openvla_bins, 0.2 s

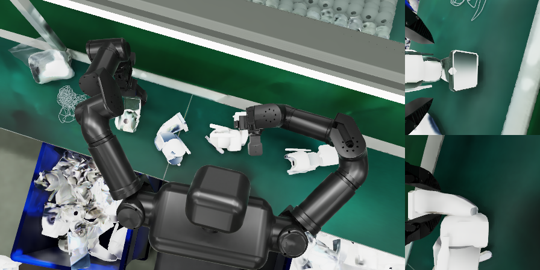R 175 -44 1412, -3 3 100, -100 8 -3, 46. L -297 -123 1403, -6 50 87, 100 8 2, 94. Camera 1422, 0 -24 -97

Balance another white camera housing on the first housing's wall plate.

130 125 116 130 128 128 0 128 128 128 128 128 128 255
